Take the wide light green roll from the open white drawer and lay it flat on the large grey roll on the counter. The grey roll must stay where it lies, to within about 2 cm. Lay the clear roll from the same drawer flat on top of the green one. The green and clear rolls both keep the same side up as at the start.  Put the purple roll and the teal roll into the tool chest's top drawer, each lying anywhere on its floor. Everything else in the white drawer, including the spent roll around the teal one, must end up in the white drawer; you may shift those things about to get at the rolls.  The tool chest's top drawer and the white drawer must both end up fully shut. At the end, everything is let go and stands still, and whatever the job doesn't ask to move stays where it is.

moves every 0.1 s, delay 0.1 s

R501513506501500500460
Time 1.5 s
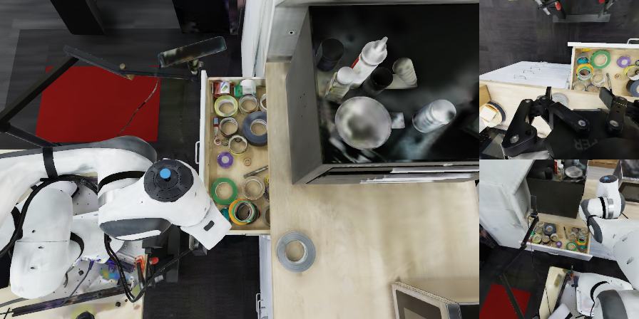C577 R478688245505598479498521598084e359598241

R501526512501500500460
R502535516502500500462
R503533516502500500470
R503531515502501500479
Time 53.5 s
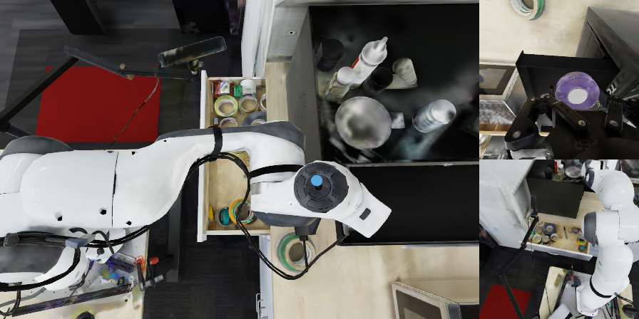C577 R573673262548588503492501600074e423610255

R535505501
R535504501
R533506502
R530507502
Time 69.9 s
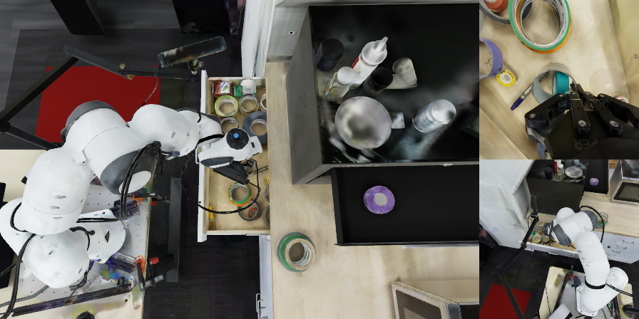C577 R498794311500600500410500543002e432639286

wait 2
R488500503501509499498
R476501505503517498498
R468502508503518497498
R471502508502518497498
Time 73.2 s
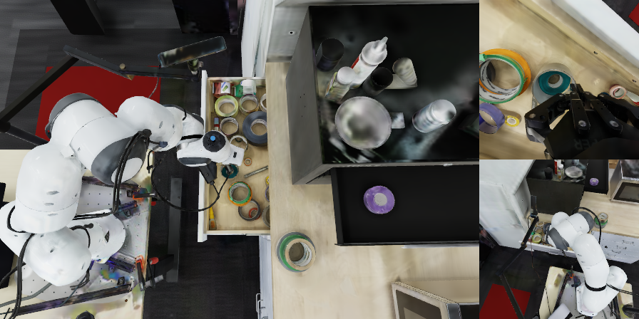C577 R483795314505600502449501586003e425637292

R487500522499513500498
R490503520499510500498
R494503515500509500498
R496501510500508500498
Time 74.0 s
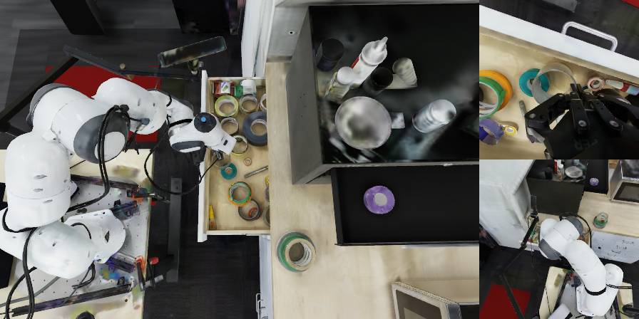C577 R477795326506600500472501596003e415638299

R497501505500503500498
R496502506500503500498
R497502506500504500498
R499501504
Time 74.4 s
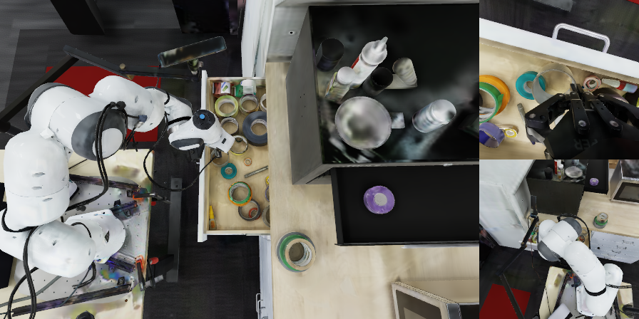C577 R476795328506600500477501597002e414638300

hold
R501501498
hold
hold
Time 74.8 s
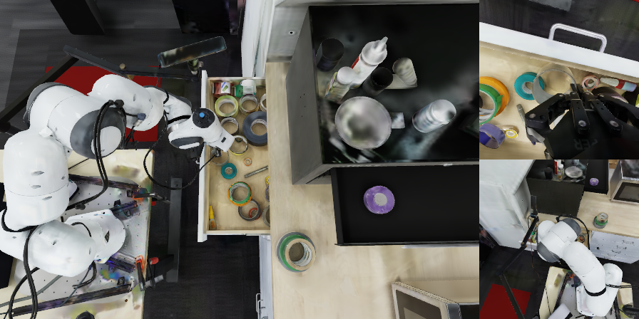C577 R476795328506600500478502598002e413639301

hold
hold
hold
R500506504
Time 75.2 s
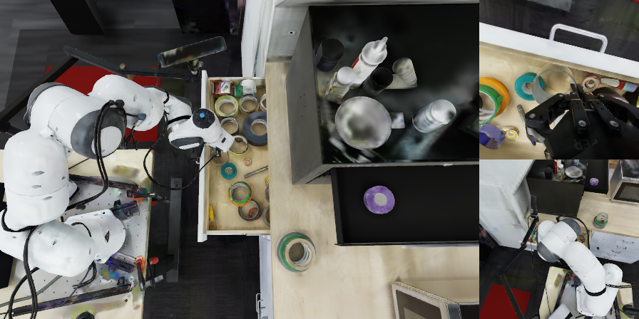C577 R476795328506600500478502597002e413639301

R499511506
R500513507
R500510505
R501506504
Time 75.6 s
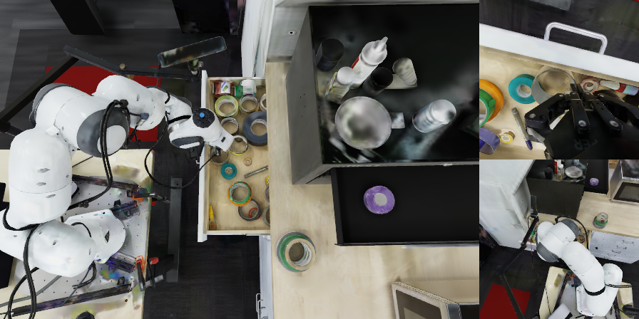C577 R475799331506600500477501597003e414642303

R500505503
R500506502
R500507501
R501507500
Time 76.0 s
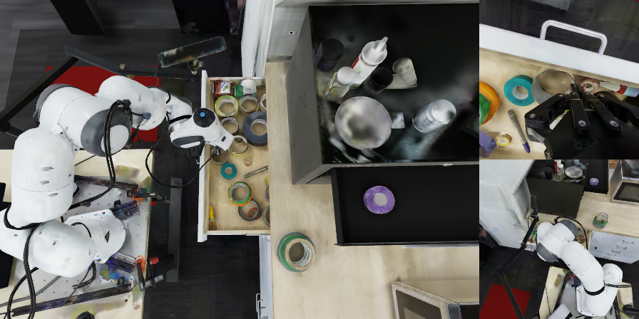C577 R475802331505600500478501597002e414644303

R501504500
hold
hold
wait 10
R500501500500500501518
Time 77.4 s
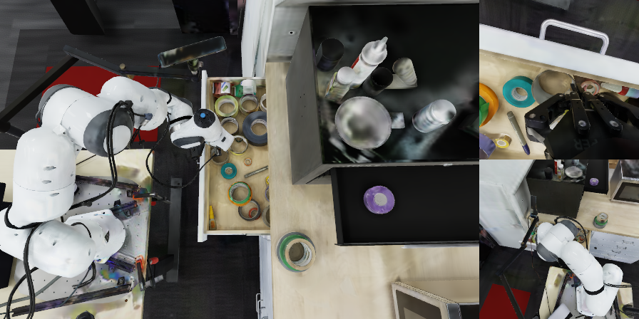C577 R475802331505600500478501597002e415645303

R500501500500500501518
R500501500500500500515
R500499500500500500507
hold
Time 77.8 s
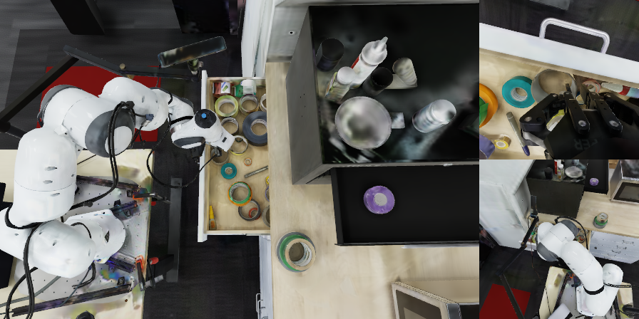C577 R475803332505600500478501597020e415645303

hold
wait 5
R500483500
R500465500
R501466495499508500500
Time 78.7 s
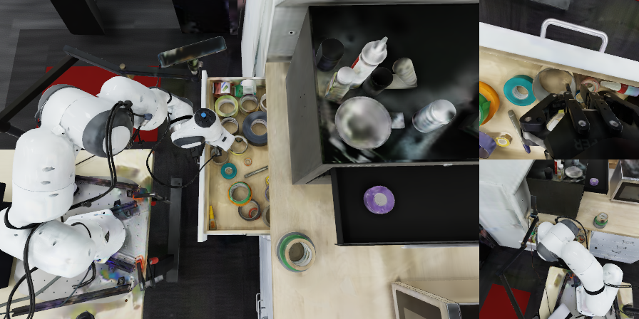C577 R476796332505600500478501598020e414642302

R503481488499515499500
R506499484498518498500
R506501486499519498500
R507499488500519498500
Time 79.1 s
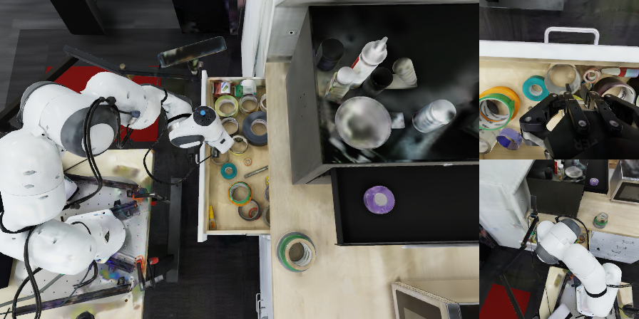C577 R478791326506600497504503600020e410637301

R507500486499519498500
R507502486499519498540
R506503487499519498540
R506504487500519498540
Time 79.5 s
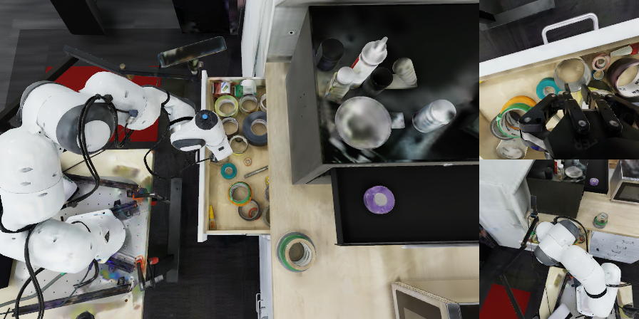C577 R480791321508600494532503595032e409638303

R506504486499519499540
R506504487499519499540
R507504488499519498536
R507505488500519498528
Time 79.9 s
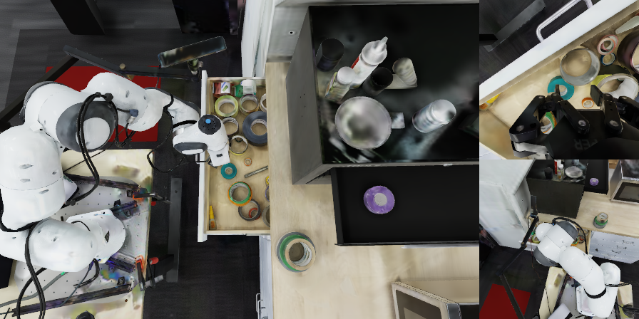C577 R483793314508599491558503581064e408640304

R507505487500519499520
R507504488499519499511
R507504489499517499500
R504503494499511499500
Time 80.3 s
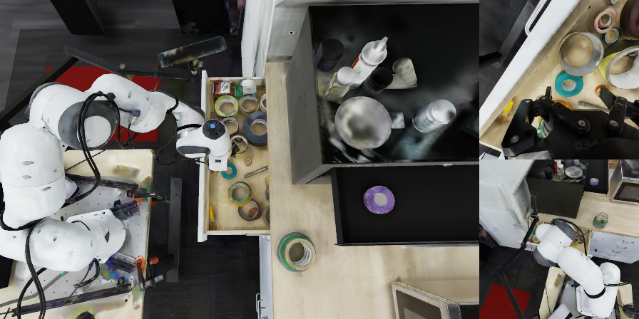C577 R485794309506599488579502562084e408642305

R503503495500508499500
R504502495500509499500
R504503493500509499500
R504503495500509499500
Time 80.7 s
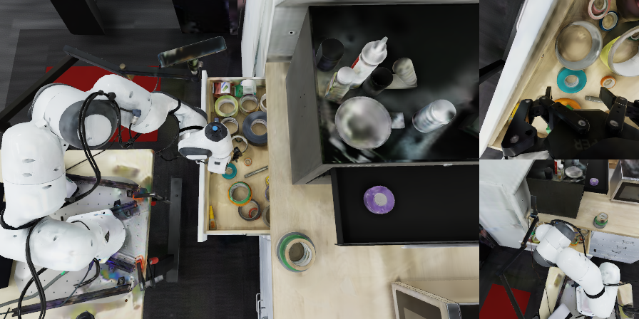C577 R487795306506599487586502551084e408644306

R502502498500506499500
R503502497500505500500
R503502496500506500500
R503502497500504500500
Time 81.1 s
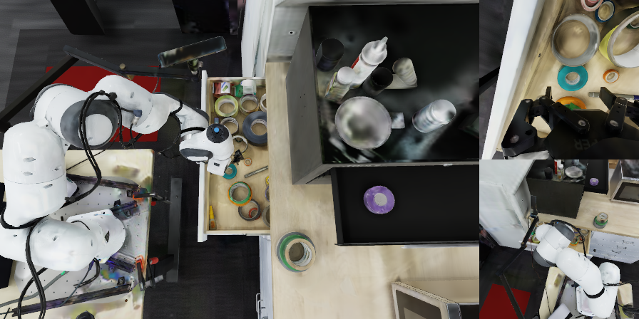C577 R487795304505599486591501542084e408644306

R501502500
R500502502
R500502501
hold
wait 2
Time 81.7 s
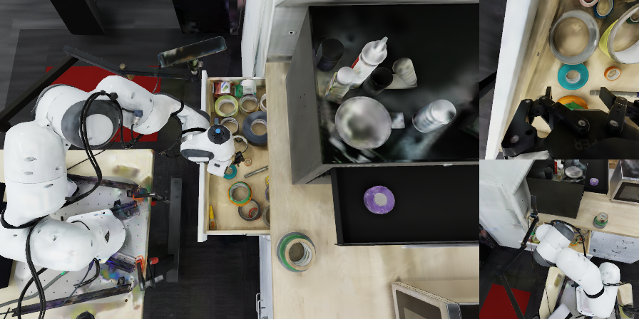C577 R487795304505599486591501541084e409645306

hold
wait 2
R501513501
R501524501
R502524500
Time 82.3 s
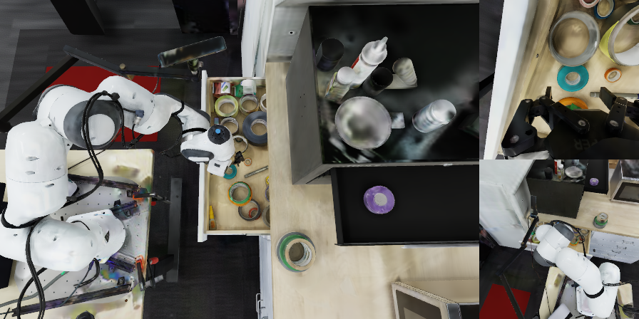C577 R487800304505599486591501541084e410647307

R502518500
R500511503
R500513501
R501513500
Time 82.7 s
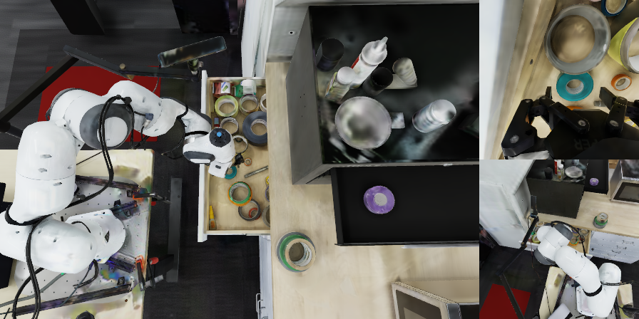C577 R488807304505599486591501541084e413653308

R501509501
R501507501
R501505500
R501506501
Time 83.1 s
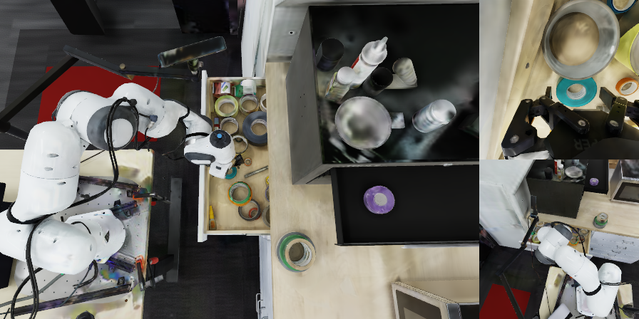C577 R488810304505599486591501541084e414656308

R500506501
R500505501
R501503500
hold
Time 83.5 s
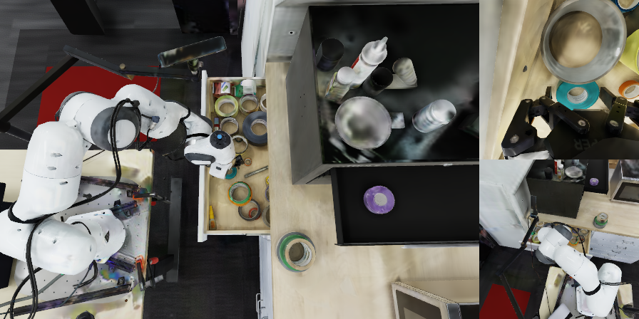C577 R488812304505599486591501542084e415658308

R500500500500500500460
R500501500500500500460
R500501500500500500460
R500500500500500500460
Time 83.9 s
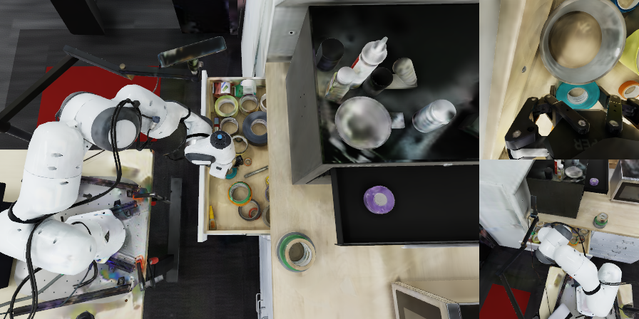C577 R488812304505599486591501541072e415658308

R501500500500500500460
R501500500500500500460
R502481499
R503462499
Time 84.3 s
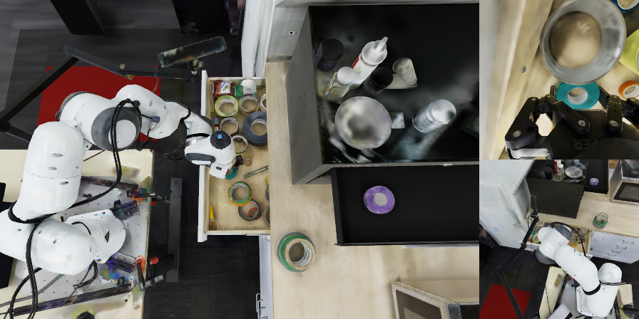C577 R489811304506599486591501542072e414654307

R505443495500498500490
R506440491499496500490
R514446483498492500490
R519449479499489500490
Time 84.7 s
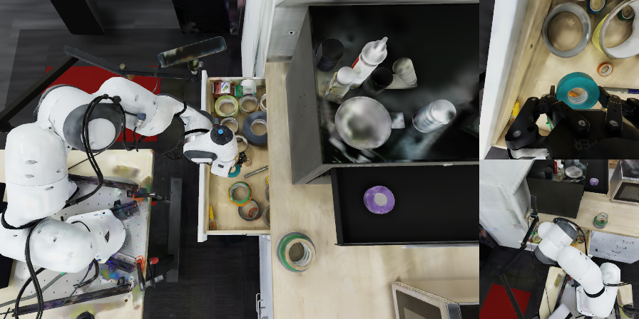C577 R493788301508599486588500548072e411640302

R522450477499488500490
R521450476499487500490
R521451478499487500490
R521452478499487500490
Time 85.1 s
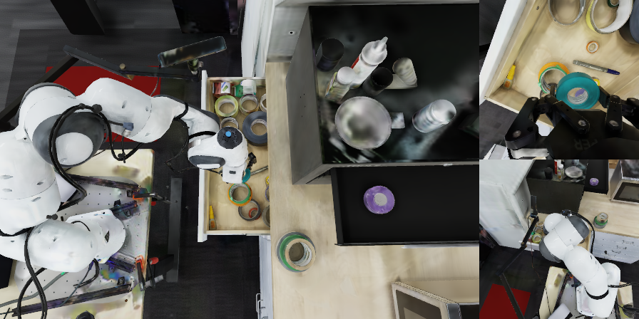C577 R504767292512599487577499564072e410627293

R522452477499487500490
R522452478499487500490
R522452478500487500490
R522453478500487500490
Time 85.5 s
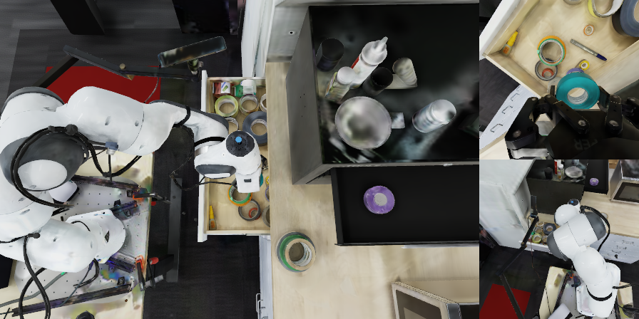C577 R515747283515598489563499578072e410616282

R523452478499487500490
R522453478499488500490
R522452479499488500490
R522453478499487500490
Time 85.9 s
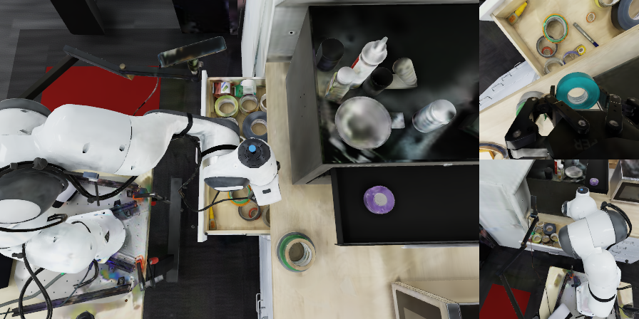C577 R526727274519598491547499588072e410609271

R523453478499487500490
R523453479500487501490
R523453479500487501490
R523452479499487500490
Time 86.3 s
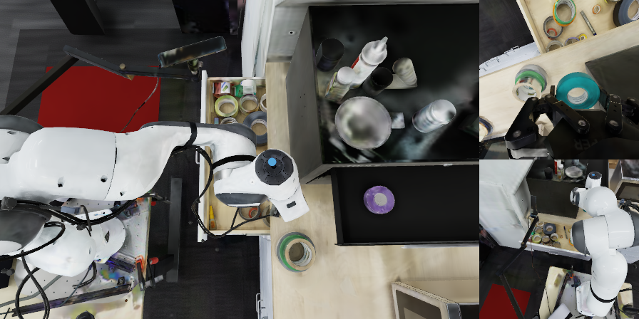C577 R537706265521598495528499596072e410605261

R523454480499487500490
R523454480499487500490
R527456480500487501490
R531459482500488500490
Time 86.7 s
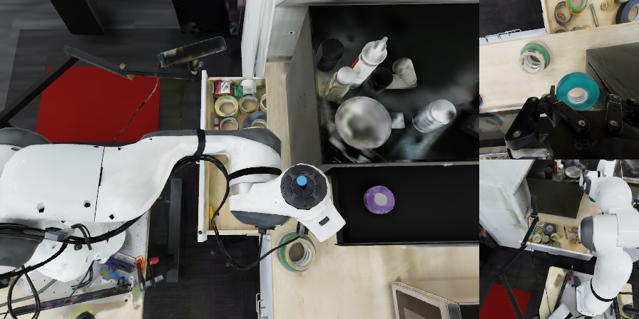C577 R547686256524597498509500600072e415606257

R533472488500491501490
R531482492500494501490
R517492497500497501490
R519494498500498500490
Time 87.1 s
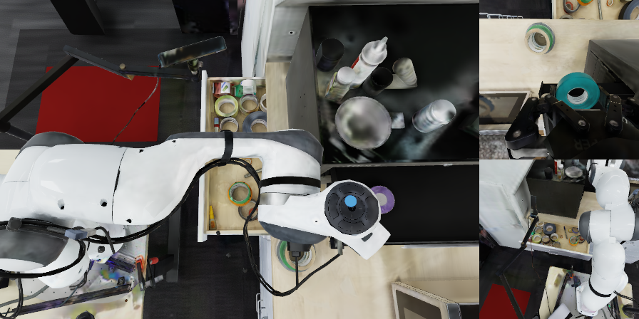C577 R560678251524597499499501600072e425612258

R525494499500497500490
R536499497
R537505499
R520502503
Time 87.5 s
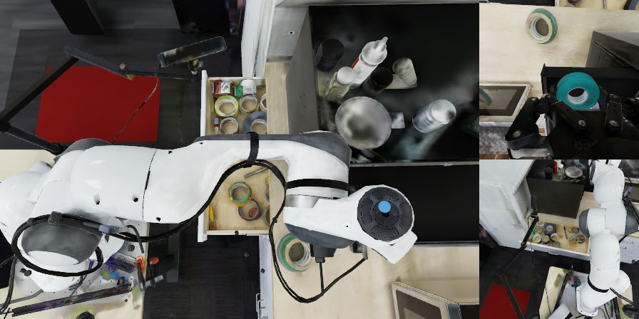C577 R572678250524597500497501600072e434620258

R511508502
R506514501
R510519501
R507510501
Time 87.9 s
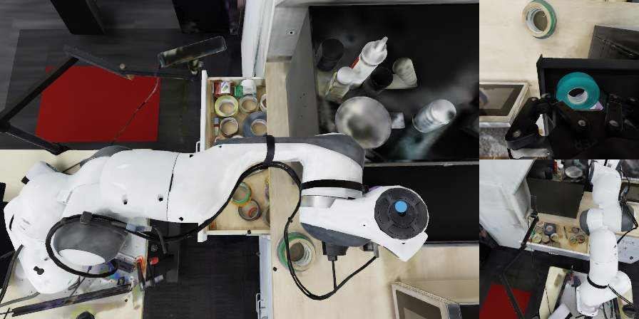C577 R577684250524597500497501600072e440626257

R501505501
R498507501
R499512501
R500509501
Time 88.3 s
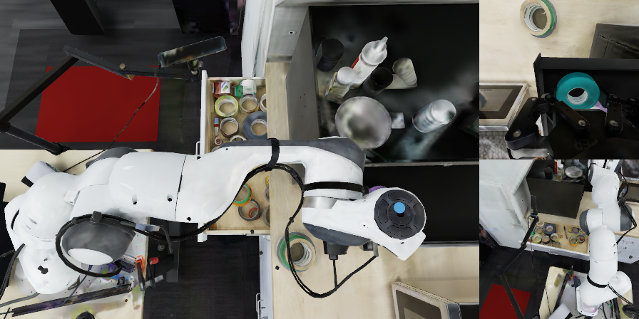C577 R578687251524597500497501600072e442627257

R499506500
R498506500
R499507501
R499507502
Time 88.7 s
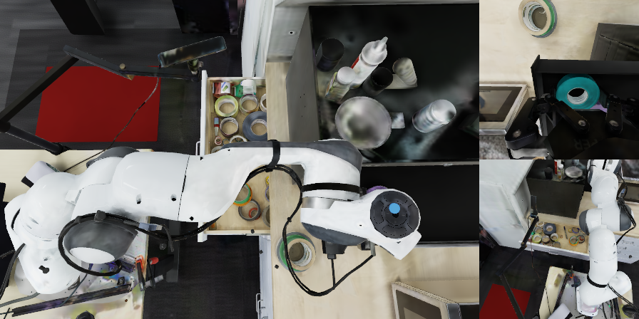C577 R578690250524597500497501600072e442628257

R499504501
hold
hold
R499499501
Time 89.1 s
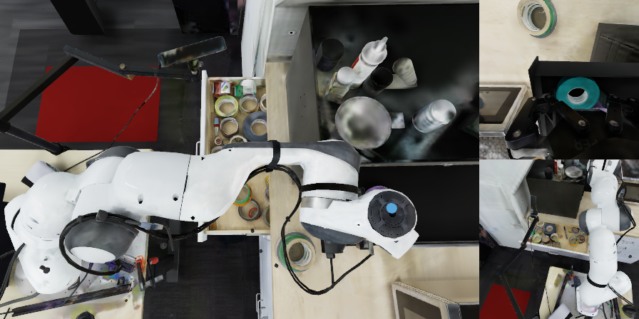C577 R578691251524597500497501600072e442628258

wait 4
R499499500500500500514
R499499500500500500513
R500500500500500500513
R500501500500500500506
